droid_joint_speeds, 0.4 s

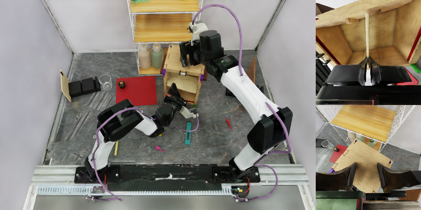R joints 24 94 92 -25 3 0, 440 -102 289, 82 35 -45, 39 -92 1, 69. L joints -55 121 51 69 -28 102, 379 -46 140, 89 -45 -1, 9 19 -98, 6. Camera -189 12 955, 50 2 -87, 0 -100 -3

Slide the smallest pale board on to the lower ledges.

[0.00, 0.00, 0.00, 0.00, 0.00, 0.00, 0.16, 0.06, 0.17, 0.10, 0.12, 0.06, -0.16, 1.00]
